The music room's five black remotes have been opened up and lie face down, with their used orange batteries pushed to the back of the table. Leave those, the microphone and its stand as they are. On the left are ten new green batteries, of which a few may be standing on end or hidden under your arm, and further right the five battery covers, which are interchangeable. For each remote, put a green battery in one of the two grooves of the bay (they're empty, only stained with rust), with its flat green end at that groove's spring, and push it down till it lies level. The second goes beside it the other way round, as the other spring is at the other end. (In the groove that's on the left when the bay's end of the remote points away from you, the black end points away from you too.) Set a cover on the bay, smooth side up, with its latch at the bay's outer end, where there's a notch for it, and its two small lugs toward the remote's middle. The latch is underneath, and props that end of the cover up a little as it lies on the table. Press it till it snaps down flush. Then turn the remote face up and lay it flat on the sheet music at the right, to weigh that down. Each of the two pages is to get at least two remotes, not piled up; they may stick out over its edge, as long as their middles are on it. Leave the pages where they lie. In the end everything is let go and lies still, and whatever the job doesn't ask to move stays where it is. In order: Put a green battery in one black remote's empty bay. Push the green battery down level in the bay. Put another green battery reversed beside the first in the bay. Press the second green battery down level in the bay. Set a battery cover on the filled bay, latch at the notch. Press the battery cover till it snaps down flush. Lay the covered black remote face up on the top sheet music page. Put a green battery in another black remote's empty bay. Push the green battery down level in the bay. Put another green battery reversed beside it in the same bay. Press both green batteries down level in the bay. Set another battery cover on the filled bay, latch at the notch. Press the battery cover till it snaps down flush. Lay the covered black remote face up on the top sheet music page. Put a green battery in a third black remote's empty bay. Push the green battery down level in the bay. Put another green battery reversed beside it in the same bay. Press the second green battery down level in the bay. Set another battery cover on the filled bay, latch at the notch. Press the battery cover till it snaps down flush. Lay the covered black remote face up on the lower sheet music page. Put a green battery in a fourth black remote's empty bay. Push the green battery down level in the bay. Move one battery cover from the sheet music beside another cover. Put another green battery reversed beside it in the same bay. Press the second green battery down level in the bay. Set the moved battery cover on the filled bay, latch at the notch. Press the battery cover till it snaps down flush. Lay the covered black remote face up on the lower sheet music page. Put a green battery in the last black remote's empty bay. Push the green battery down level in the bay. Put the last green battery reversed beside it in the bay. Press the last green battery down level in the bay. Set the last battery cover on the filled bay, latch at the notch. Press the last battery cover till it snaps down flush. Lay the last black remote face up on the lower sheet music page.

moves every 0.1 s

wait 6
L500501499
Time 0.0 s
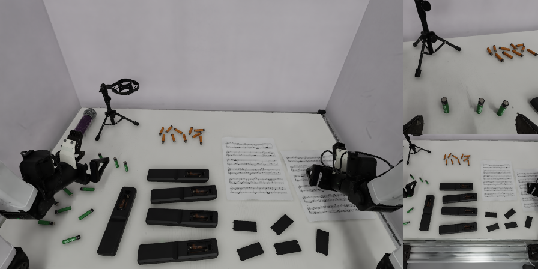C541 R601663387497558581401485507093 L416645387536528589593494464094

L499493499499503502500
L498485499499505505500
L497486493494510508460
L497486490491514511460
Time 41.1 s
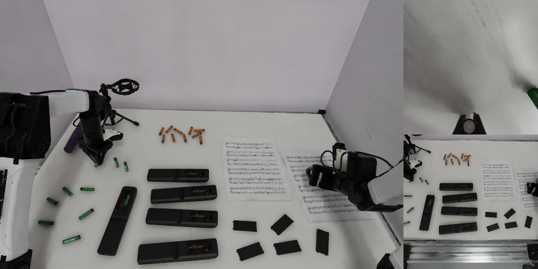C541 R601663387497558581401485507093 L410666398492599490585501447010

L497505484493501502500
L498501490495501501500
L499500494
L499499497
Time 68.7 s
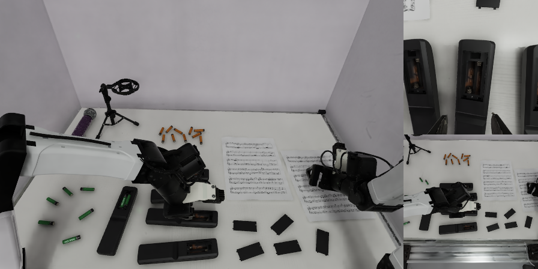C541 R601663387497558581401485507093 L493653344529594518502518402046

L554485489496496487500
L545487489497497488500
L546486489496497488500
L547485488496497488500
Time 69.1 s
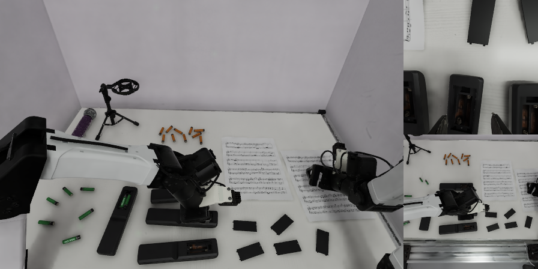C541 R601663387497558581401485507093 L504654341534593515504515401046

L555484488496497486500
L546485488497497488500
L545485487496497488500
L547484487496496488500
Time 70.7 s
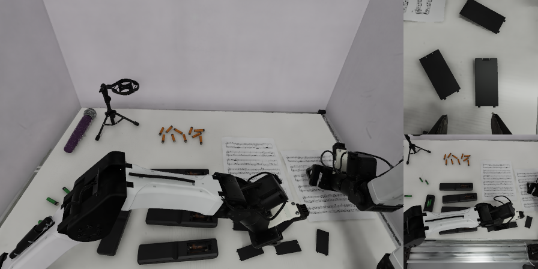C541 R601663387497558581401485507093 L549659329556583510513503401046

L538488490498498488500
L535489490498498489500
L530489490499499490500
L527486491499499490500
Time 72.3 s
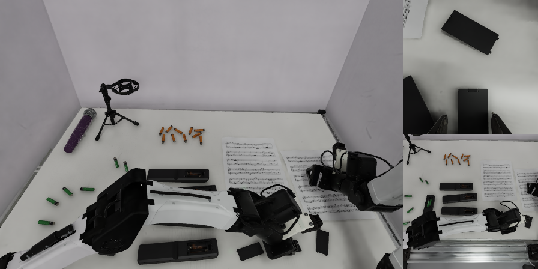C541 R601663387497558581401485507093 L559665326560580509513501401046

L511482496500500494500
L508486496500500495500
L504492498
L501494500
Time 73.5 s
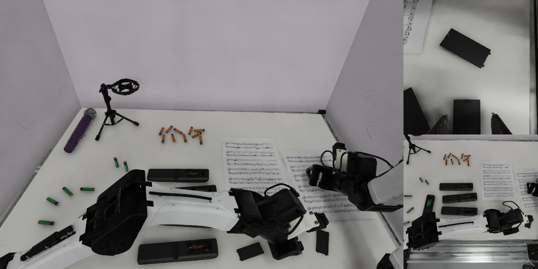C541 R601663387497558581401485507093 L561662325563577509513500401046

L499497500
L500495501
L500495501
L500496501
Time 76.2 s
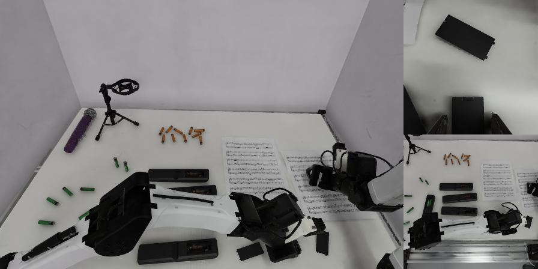C541 R601663387497558581401485507093 L560667325561579509512503401046

hold
hold
L500500501500500500480
L500500500500500500480
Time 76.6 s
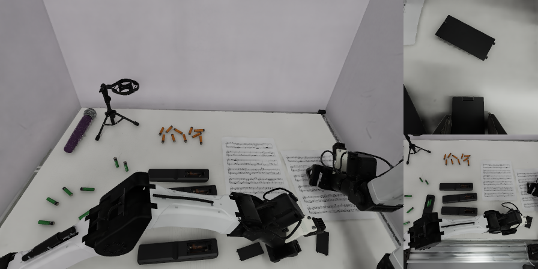C541 R601663387497558581401485507093 L560667325561578510512503401035

L500500500500500500487
L500500500499500500495
L500500500499500500495
L500500500499500500495
L501488499500500499506
L502476500
L499455501500499497500
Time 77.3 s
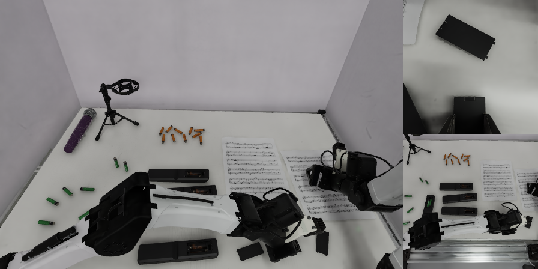C541 R601663387497558581401485507093 L560666325561579510512503401030

L497434503500498496500
L486431507500493494500
L477424512500488492500
L481432510500489491500
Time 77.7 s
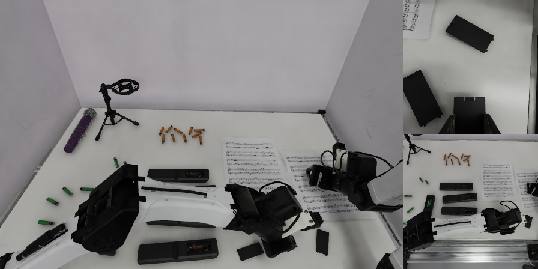C541 R601663387497558581401485507093 L555658325558580511515503401030

L483443512500489490500
L479462517500487491500
L464480520499484494500
L457480523499481493500
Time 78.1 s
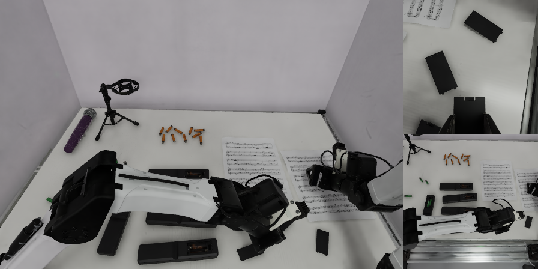C541 R601663387497558581401485507093 L545655327557581517525503403030

L473469521500484490500
L478461521501484488500
L477462520501484487500
L464471520500482490500
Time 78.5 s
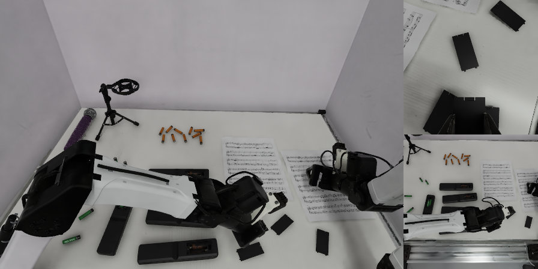C541 R601663387497558581401485507093 L535653331556579524537502407030

L470474518500484491500
L472473520500484490500
L471474521501483490500
L461478521500482491500
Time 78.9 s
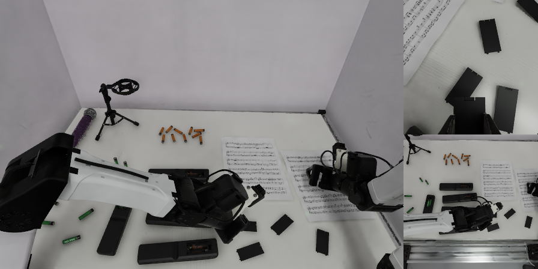C541 R601663387497558581401485507093 L524652335554578531549501413030

L469477519501484492500
L470475519501484491500
L469477519501483491500
L459482519501482492500
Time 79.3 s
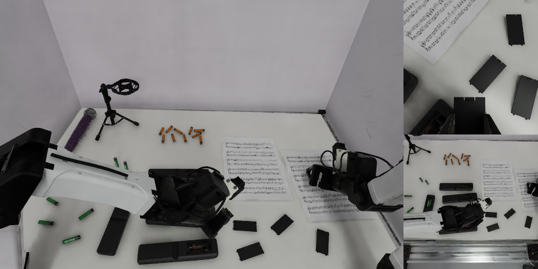C541 R601663387497558581401485507093 L513651339550578538560500420030

L467482518501485493500
L467481519502484492500
L466482519502484492500
L457486519501482493500
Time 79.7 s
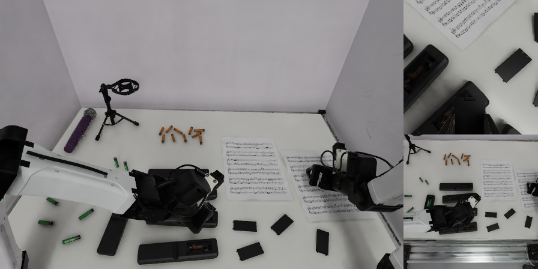C541 R601663387497558581401485507093 L501651343546577544570499429030

L466485517501485494500
L467483517502485493500
L465486517502485494500
L455490517502483495500
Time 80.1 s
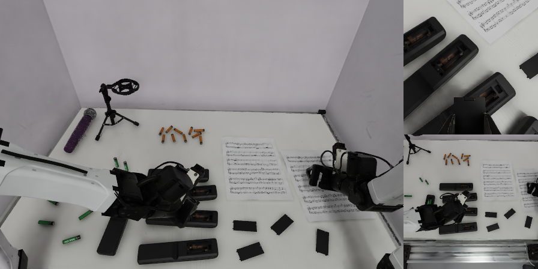C541 R601663387497558581401485507093 L491650347542576550578498438030

L464489516502485495500
L464488516502485495500
L462489516502485495500
L453492517502483496500
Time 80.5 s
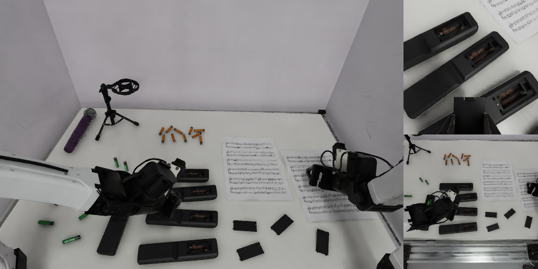C541 R601663387497558581401485507093 L480649351536575555585497448030

L462492514502486496500
L463492514502486496500
L461494513502485497500
L452496515502483497500
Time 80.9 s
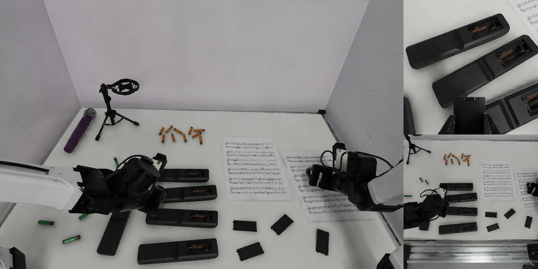C541 R601663387497558581401485507093 L469649355530575559591496459030

L462494512502486497500
L462496512502486498500
L463500512501487499500
L458504512500486500500
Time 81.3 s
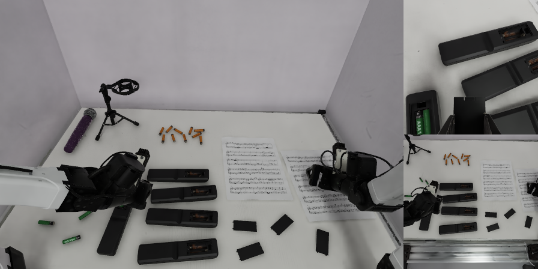C541 R601663387497558581401485507093 L458649358524574563595495470030

L460503511501487500500
L474499506501491499500
L479501504501493499500
L482502503501493499500
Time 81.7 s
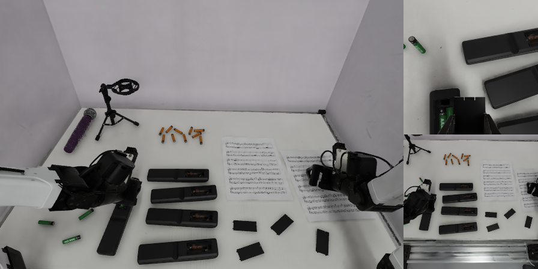C541 R601663387497558581401485507093 L451650361518574564597496477030

L480504504501493500500
L483502504502493499500
L485499505502494498500
L487499505503494498500
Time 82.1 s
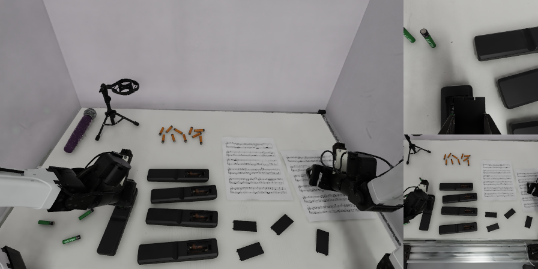C541 R601663387497558581401485507093 L446653361514576564598497481030

L487499505503494498500
L490498504503495498500
L490498503502496498500
L491497503502496498500
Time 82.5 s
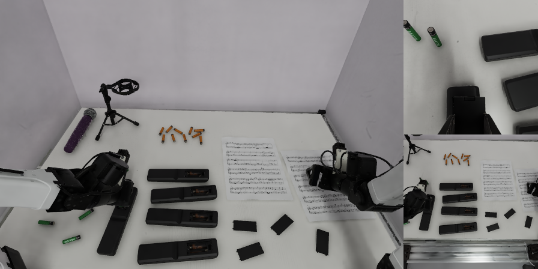C541 R601663387497558581401485507093 L444654362513575564599497484030

L492497502502496498500
L495497501502497498500
L496496500502497498500
L496496501502497498500
L496496501502497498500
L496496501502498498500
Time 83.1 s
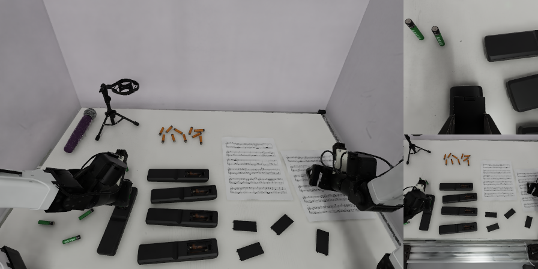C541 R601663387497558581401485507093 L444654362512575565599497485030

L497497501
L498498501
hold
hold
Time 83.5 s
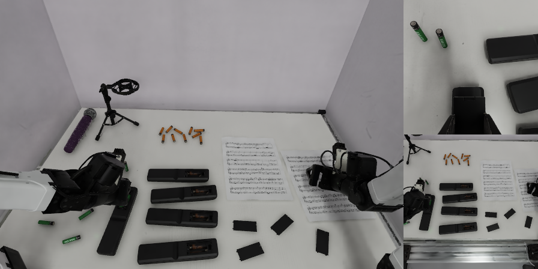C541 R601663387497558581401485507093 L443653362512574566599496486030

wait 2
L500503500500499500500
L500504500499498499500
L500510500498498501500
L501514500497499502500
L500516499497500503500
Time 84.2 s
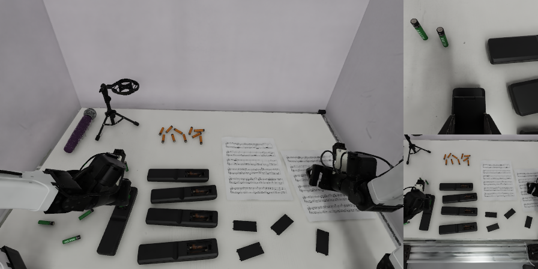C541 R601663387497558581401485507093 L443654363511575566599496488030

L501515499497500503500
L501512499497501502500
L501513499497501503500
L501513499497501503500
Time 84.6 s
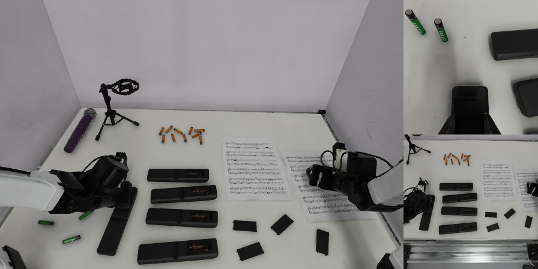C541 R601663387497558581401485507093 L443657362510576564599497488030

L501512499497501502500
L501511499497501502500
L501508499
L501506499
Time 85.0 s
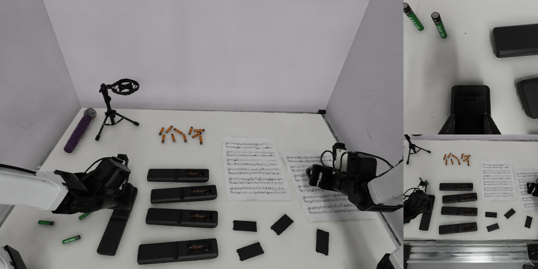C541 R601663387497558581401485507093 L443659362509577563599498488030

L501505499
L501504499
L501504499
L502502499
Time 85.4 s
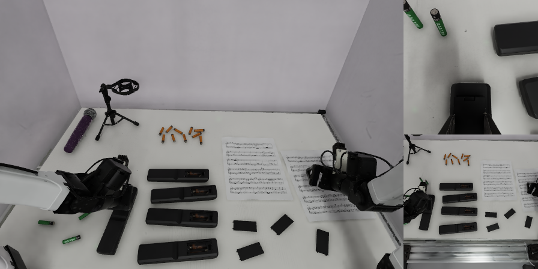C541 R601663387497558581401485507093 L443660362508578562599499488030

L502501500
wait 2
L502499500
L502499500
L502499500
L502499501
L502499501
L501499501
L501498501
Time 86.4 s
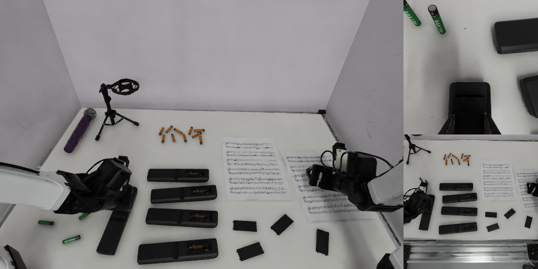C541 R601663387497558581401485507093 L443661362508578562599499488030

L503490502503500498514
L504481504505500496510
L504479505506500495507
L505477505506500495500
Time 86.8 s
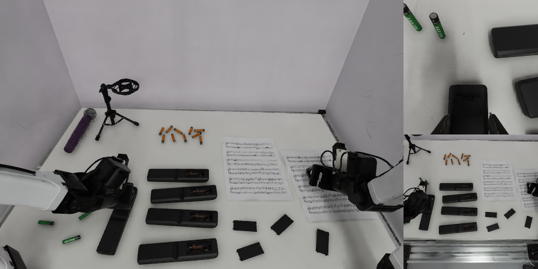C541 R601663387497558581401485507093 L443658363510576564599497488041

L503483501504500496500
L502488498
L500491495501501499500
L500492494
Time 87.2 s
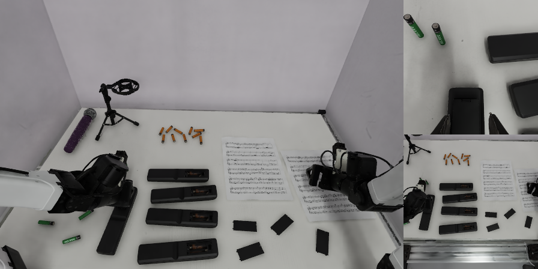C541 R601663387497558581401485507093 L444656363512575565599495488041

L499494495
L500495496
L500497497500500499470
L501496497500500499470
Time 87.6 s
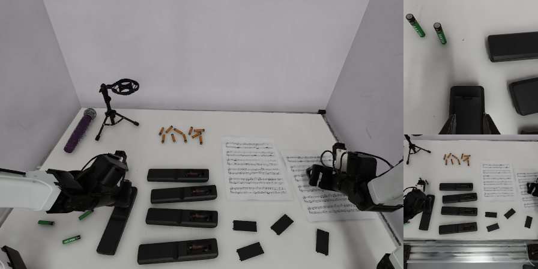C541 R601663387497558581401485507093 L443655362512575565599495488020

L501496497500500499481
L501496498
L501495499
L502496499
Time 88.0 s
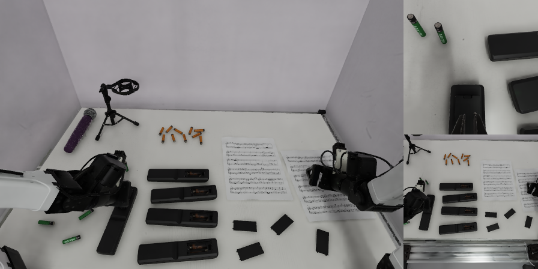C541 R601663387497558581401485507093 L443655362512575565599495487011

L500505498499500501500
L499512497497500503500
L498515498496500504500
L496518497495500505500
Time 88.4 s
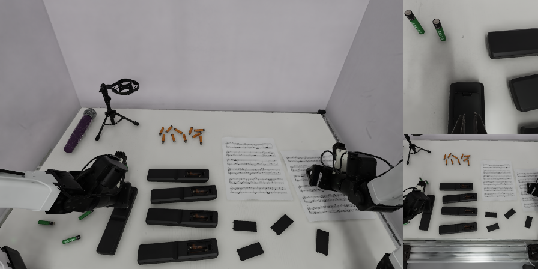C541 R601663387497558581401485507093 L443656361511577563599496487011

L496517497496500505500
L497515497496500504500
L497515497496500504500
L497515497496500504500
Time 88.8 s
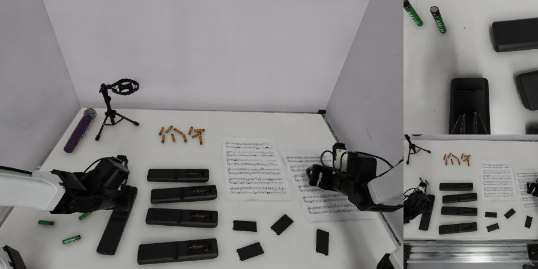C541 R601663387497558581401485507093 L442659361509579561599499487011

L497514498497500504500
L497513498497500504500
L498511498497500503500
L497510498498500503500
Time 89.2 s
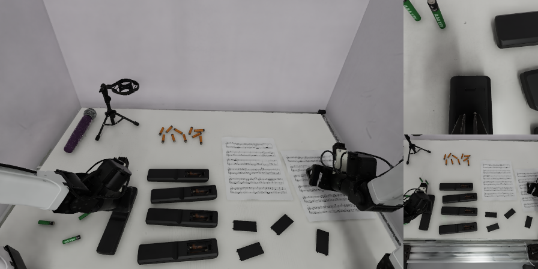C541 R601663387497558581401485507093 L442661360508580560599500487011

L497508498498500502500
L497508498
L497508498
L497508498
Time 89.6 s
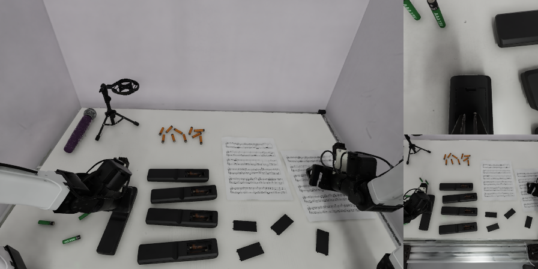C541 R601663387497558581401485507093 L442661360507580559599500487011

L498507498
L498505498
L498505498
L498505498
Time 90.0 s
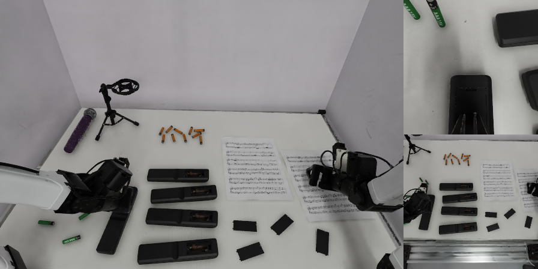C541 R601663387497558581401485507093 L442662361507580559599500488011

L498505498
L497505497
L497505496
L497505496
L497505496
L497504496
L497504496
L497504497
L497503497
L499494499501500499500
L501485501503500497500
L502480502505500495500
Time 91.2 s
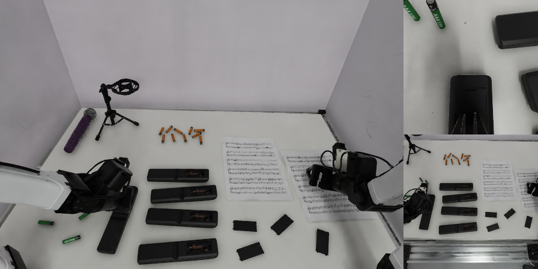C541 R601663387497558581401485507093 L442661361507580560599500487011

L503475503506500494500
L504473505508500493500
L504474505508500493500
L504477505506500494500
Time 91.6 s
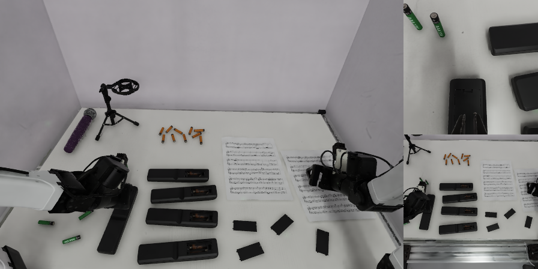C541 R601663387497558581401485507093 L443657361511577562599496487011

L504480504504500495500
L502492499495500499540
L500501495487501502540
L501501494482501503540
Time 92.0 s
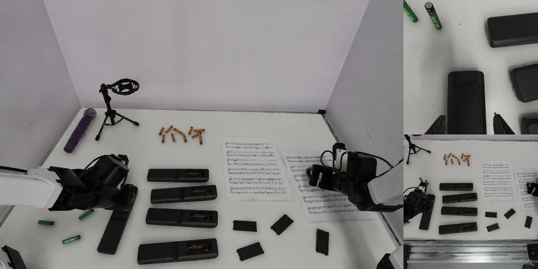C541 R601663387497558581401485507093 L444658359511583555599497485053

L501500494478501503519
L498500494481500502512
L496500494485500501500
L497498496492499500500
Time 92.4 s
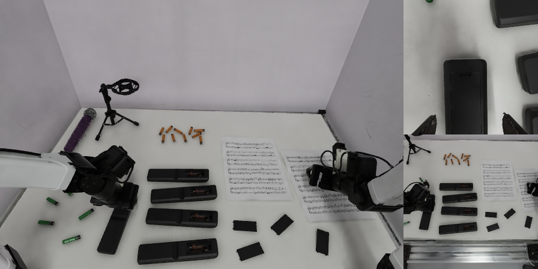C541 R601663387497558581401485507093 L443661356507592537599498486068

L499494500497499499500
L503489506
L504487510503499497500
L504486511504499497500
